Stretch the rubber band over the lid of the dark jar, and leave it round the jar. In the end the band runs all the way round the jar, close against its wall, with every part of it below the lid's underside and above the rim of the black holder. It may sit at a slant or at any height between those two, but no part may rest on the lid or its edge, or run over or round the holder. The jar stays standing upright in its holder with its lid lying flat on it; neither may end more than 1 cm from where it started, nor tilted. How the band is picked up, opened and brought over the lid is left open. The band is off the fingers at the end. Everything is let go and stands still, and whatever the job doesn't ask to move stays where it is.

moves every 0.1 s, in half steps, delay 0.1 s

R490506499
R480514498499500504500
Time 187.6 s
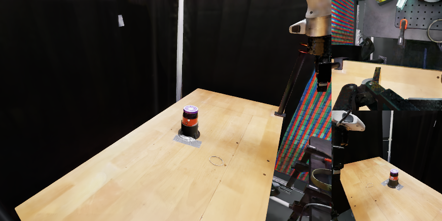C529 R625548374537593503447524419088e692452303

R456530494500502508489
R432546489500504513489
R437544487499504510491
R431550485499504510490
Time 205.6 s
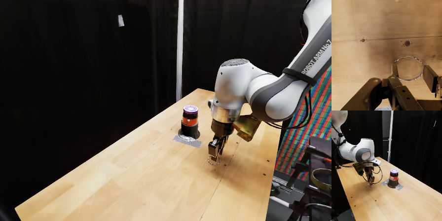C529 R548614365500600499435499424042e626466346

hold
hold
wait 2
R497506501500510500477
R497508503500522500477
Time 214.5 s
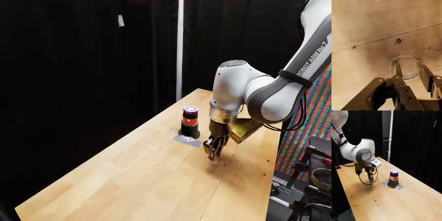C529 R545615364499600499423498436032e624467345

R481512481501466496491
R485514487501472496500
R492518493501480496500
R496520499501486496500
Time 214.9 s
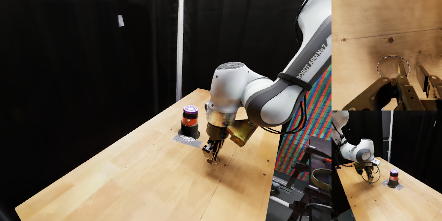C529 R542616361498600499431498427023e623468345

R497518501503490497500
R499516502503492497500
R497512503503494497500
R497510503
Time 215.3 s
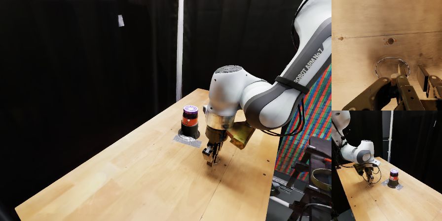C529 R542618361499600498434498425023e622469346

R497508503
R499506502
R499504502503496499477
R499504502503496499477
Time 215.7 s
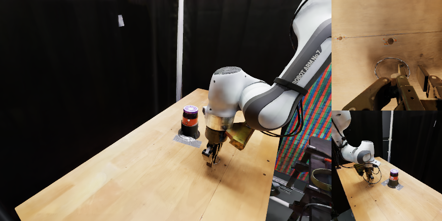C529 R542619361499600498434498425022e621470346

R499504502503496499480
R499504502503496499490
hold
hold
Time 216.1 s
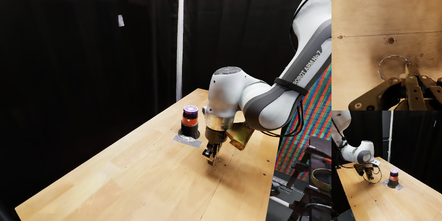C529 R542619361500600499435499424001e621470346

hold
hold
hold
hold
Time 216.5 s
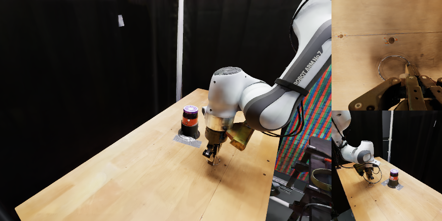C529 R542619361500600499436499423001e621470346

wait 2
R499500502
R499498502
R499494502503502503499
R499490504506500506499
R499488504512498516499
R498484506518498524499
R500482508525496535499
R505482506527496540499
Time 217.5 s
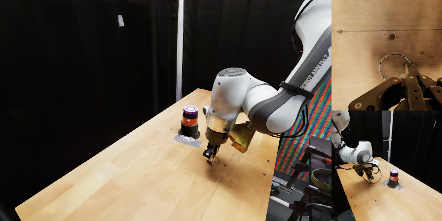C529 R541619362494600505438500422001e621470345

R510480503529494542499
R500500500500500500499
hold
hold
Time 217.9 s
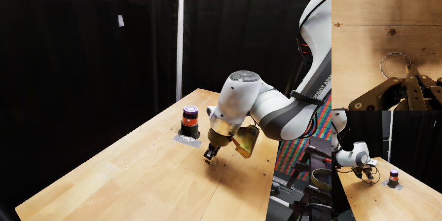C529 R539619362487599511439501420001e620469341

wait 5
R500496500
R500490500
R500478500
R502466501
R505454506501498503499
R507444511503494505499
R515440526506488508499
R525442539508482513499
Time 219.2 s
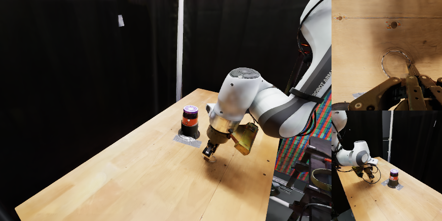C529 R538616364485598512440501420001e621468342

R538450554511476518499
R547458565512472523499
R550466568512472523499
R548470567512472521499
